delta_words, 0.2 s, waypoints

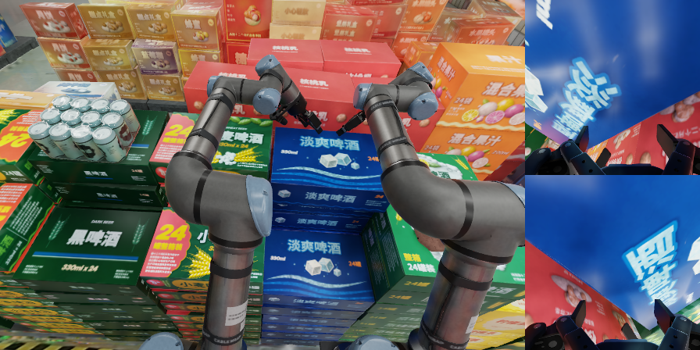R 311 620 794, -61 79 7, -50 -32 -80, 88. L 211 621 806, 62 79 -1, -40 32 86, 87. Camera 1857, 2 74 67, 100 -2 0

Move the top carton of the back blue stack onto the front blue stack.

R down 2 near 1 tipaway 0 L down 1 near 1 tipaway 0
